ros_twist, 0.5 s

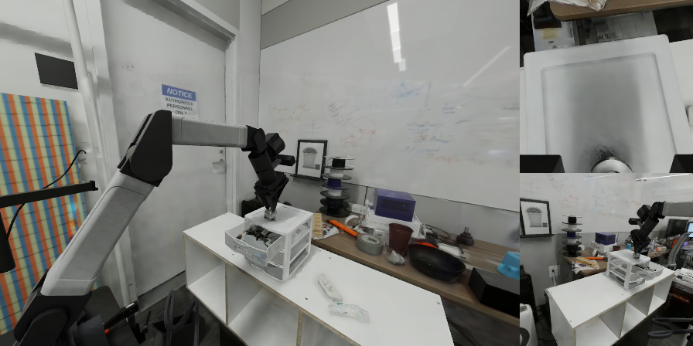R 499 -68 215, 52 -7 -85, -12 -99 0, 22. Camera 49 -395 444, 75 63 -19, 64 -77 2

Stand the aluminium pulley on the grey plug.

twist: {linear: {x: -0.002, y: -0.001, z: 0.000}, angular: {x: 0.00, y: 0.00, z: 0.00}}
gripper: {position: 0.007}
